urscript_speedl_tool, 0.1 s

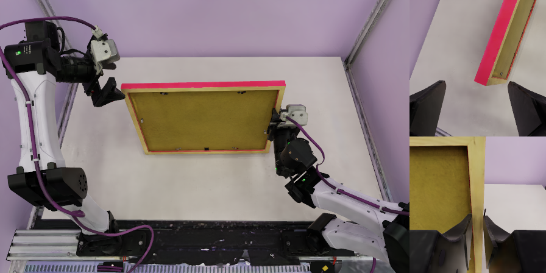R 199 716 496, 1 -10 100, 100 -2 -1, 14. L -235 603 520, 73 54 42, 34 24 -91, 86. Camera 968, -1 86 50, 100 1 0

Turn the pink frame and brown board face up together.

speedl(in_tool([0.000, 0.000, 0.000, 0.00, 0.00, 0.00]), a=5) # right
rq_move(255) # right
speedl(in_tool([0.101, 0.025, 0.155, -0.36, -0.17, 0.21]), a=5) # left
rq_move(1) # left
